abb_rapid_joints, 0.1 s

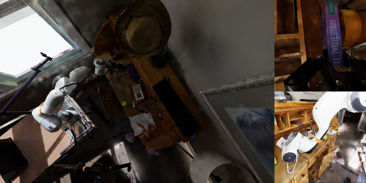R joints 8 61 9 -79 -108 114 50, 809 8 88, 64 -73 -22, -13 18 -97, 32. Camera 595 -426 1302, 10 12 -99, 74 -67 0
MoveAbsJ [8.1,61.2,8.6,-79.5,-108.1,113.6,49.9], vmax, fine, tool0;
g_MoveTo 32.0;

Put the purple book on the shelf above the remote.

MoveAbsJ [7.0,42.2,7.2,-101.5,-113.7,115.8,54.4], vmax, fine, tool0;
g_MoveTo 0.4;
